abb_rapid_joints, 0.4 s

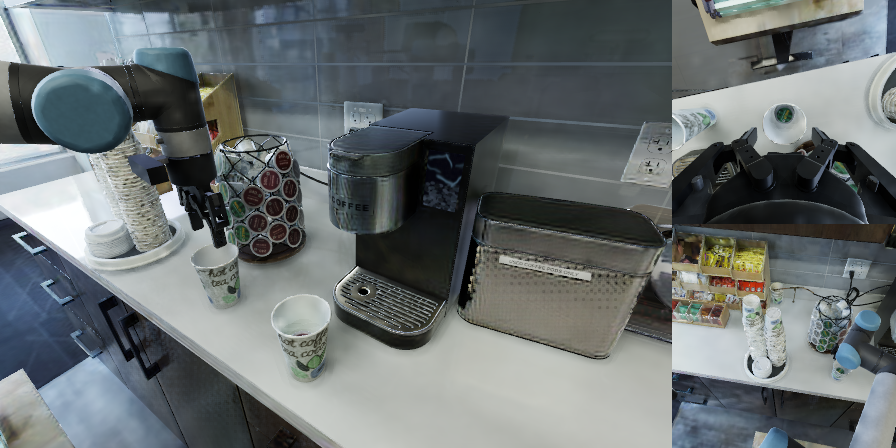R joints -203 -97 108 -101 -90 167, 450 -42 158, -1 0 -100, 17 99 0, 85. Camera 169 -544 457, 71 52 -48, 58 -81 -3
MoveAbsJ [-202.6,-97.0,108.2,-100.8,-90.0,167.3], vmax, fine, tool0;
g_MoveTo 84.7;

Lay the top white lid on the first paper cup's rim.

MoveAbsJ [-202.6,-97.3,107.7,-100.3,-89.8,167.3], vmax, fine, tool0;
g_MoveTo 84.8;
